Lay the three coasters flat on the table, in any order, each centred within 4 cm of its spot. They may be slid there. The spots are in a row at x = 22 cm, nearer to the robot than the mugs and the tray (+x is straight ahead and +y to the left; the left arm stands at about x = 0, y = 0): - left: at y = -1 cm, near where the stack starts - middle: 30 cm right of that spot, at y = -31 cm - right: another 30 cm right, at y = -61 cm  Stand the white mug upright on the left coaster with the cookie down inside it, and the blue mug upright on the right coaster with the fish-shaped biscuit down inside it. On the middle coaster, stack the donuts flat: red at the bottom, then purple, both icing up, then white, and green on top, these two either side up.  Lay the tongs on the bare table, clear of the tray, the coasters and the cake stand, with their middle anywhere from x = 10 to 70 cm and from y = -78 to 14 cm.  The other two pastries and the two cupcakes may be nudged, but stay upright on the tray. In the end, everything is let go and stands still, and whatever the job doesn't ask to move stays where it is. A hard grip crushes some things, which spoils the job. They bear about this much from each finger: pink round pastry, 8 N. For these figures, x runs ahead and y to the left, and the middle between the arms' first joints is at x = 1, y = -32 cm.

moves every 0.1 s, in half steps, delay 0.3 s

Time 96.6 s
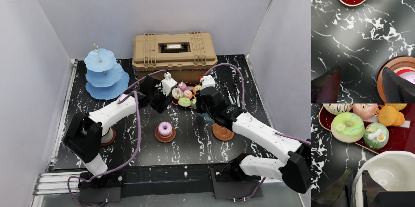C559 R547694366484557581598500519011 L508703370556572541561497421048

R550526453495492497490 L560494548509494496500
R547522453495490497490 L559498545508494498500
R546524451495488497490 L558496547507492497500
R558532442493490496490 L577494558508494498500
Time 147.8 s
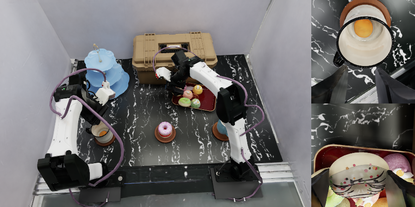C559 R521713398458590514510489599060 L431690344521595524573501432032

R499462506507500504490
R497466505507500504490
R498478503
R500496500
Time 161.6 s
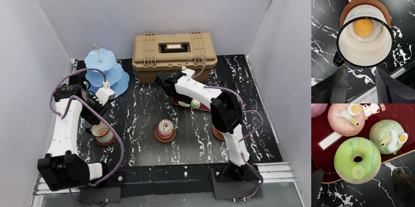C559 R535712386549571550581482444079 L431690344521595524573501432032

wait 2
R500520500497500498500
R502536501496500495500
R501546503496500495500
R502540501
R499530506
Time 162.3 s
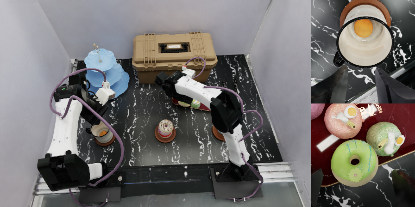C559 R536713386551571549581481444079 L431690344521595524573501432032

R495522509
R494520510
R495520509
R495522509
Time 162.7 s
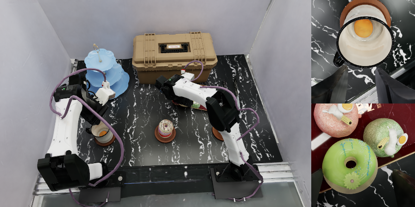C559 R537719385553571546580476445079 L431690344521595524573501432032

R495522509
R493522508
R493516508
R494508506
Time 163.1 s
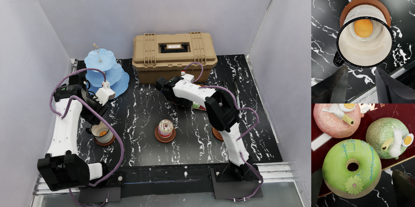C559 R537722385553571547580477444079 L431690344521595524573501432032

R494504506
R495502504
R495500504
R495500504
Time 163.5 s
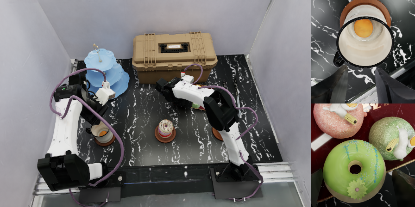C559 R537724385553571547580477444079 L431690344521595524573501432032

R495500504
R496500502
hold
hold
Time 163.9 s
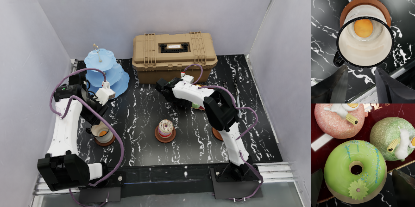C559 R537724386553571547580478444079 L431690344521595524573501432032

hold
hold
R500498500498498499467
R500498500498498499467
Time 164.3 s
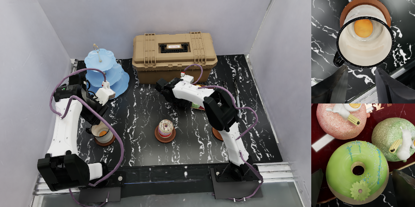C559 R536724386552570548580478444079 L431690344521595524573501432032

R500498500498498499475
R500498500498500499484
R500498500498500499484
R500498500498500499484
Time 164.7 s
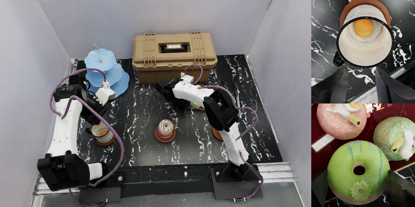C559 R536724386552570548580478444063 L431690344521595524573501432032

R498466499
R498434496
R495406492
R498392485
R501412482
R505434484
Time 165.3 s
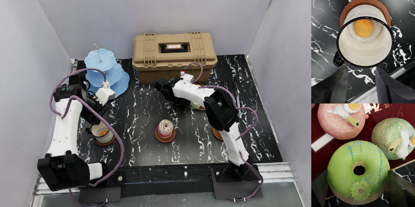C559 R536721386553570547580478444063 L431690344521595524573501432032

R501452487
R498458492506500506490
R493458496509500508490
R492458498509500508490
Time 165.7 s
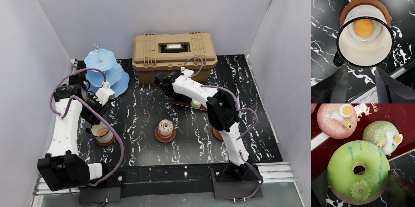C559 R537714385555570545579474445063 L431690344521595524573501432032

R494462499509500508490
R496476500506500506490
R499492502
R499504502
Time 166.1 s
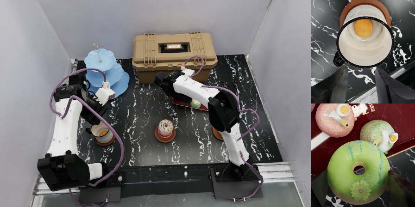C559 R537711384554570546580475445063 L431690344521595524573501432032

R499508502
R499508502
R499508502
R500508500
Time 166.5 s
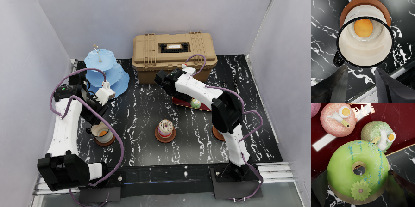C559 R536708384552570548580479444063 L431690344521595524573501432032

R499508502
R499508502
R500508500
R500508500
R500508500
R500508500
R501508498
R501508498
R501506498
R501506498
R501504498
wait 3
R489496487503492502490
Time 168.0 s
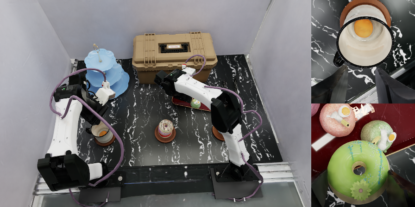C559 R536709384553570548580478444063 L431690344521595524573501432032

R482490473510482503490
R468480453515468507490
R456456445523458512490
R443430451533452520490
R440424459536450522490
R443434463535450519490
R444444461535450516490
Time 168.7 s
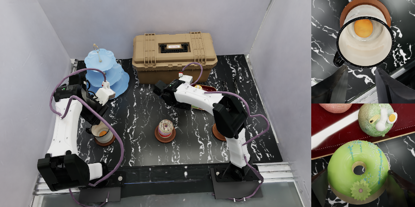C559 R533712375546570555587477456062 L431690344521595524573501432032

R442446460533452515490
R441444458535452516490
R440438457534452518490
R441438455535452519490
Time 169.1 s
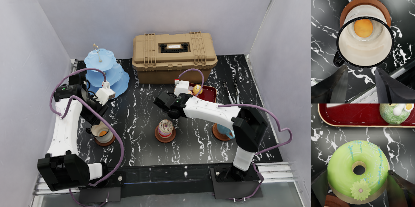C559 R526706366525565571597488477062 L431690344521595524573501432032

R441438455533452520490
R442438453533452520490
R440440452533452520490
R442440453532454521490
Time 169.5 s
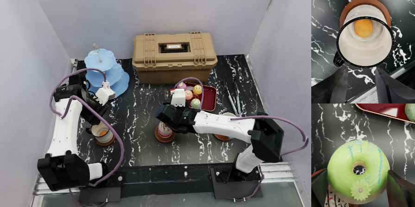C559 R519702356502558582600495501062 L431690344521595524573501432032

R453446469525466520490
R461466479522474518490
R468482488517480518490
R472498485515482514490
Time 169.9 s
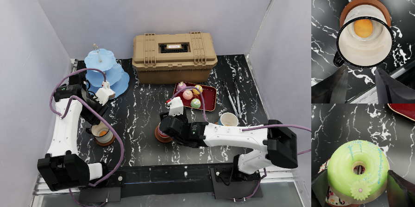C559 R512698347480548585597498524062 L431690344521595524573501432032

R475492487512486514490
R475486494510490515490
R479488499508492514490
R484494500506494513490
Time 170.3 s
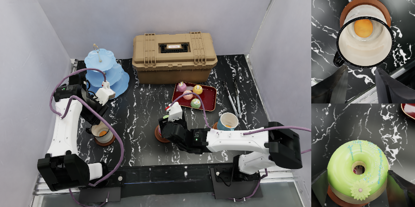C559 R510700345471543586595498533062 L431690344521595524573501432032

R487502499505494510490
R487504499504496509490
R487506499504496509490
R487502499503496507490
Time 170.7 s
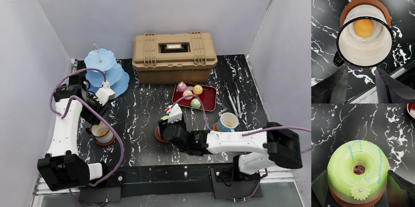C559 R508700344469540586594500534062 L431690344521595524573501432032

R489498498503496507490
R489494498503496507490
R489494498503496507490
R489494498503496507490
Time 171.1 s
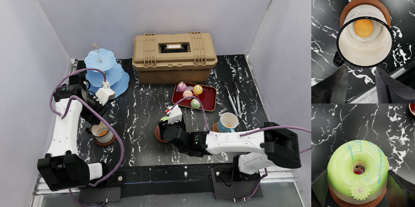C559 R508702344468540586594501535062 L431690344521595524573501432032

R489496498503496507490
R492496498503496507490
R492496498
R494496499
R496496500
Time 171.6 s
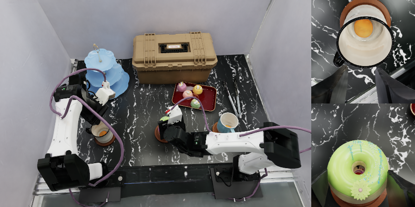C559 R508702344467539586594502535062 L431690344521595524573501432032

hold
hold
hold
hold
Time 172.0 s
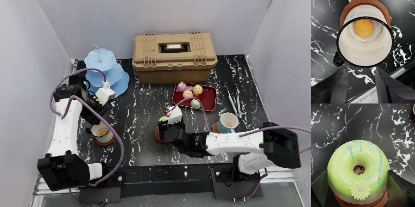C559 R507702344466537586593503536062 L431690344521595524573501432032

R501500498498498499524
R501500498498500499525
R501500498498500499521
hold
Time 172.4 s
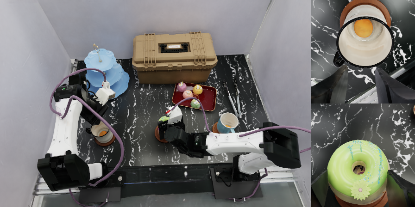C559 R507701344465537586593503536063 L431690344521595524573501432032

hold
hold
hold
R500466500
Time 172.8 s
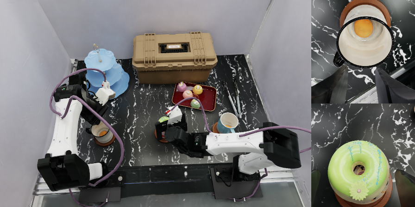C559 R507702344465537586593503536085 L431690344521595524573501432032

R499432502
R517396499
R535368496503500507500
R559388491
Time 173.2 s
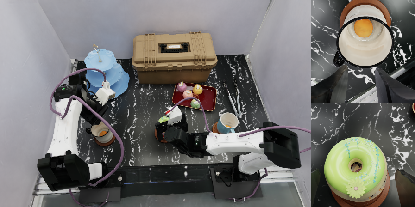C559 R508702344466539586593501536085 L431690344521595524573501432032

R569416490
R551462493498500492500
R531490500497500489500
R512500503498500492500
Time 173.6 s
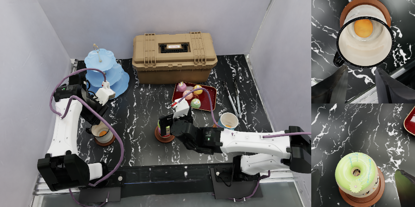C559 R511683342463535586593506537085 L431690344521595524573501432032

R502498504499500495500
R500492504
R499490506
R496490507
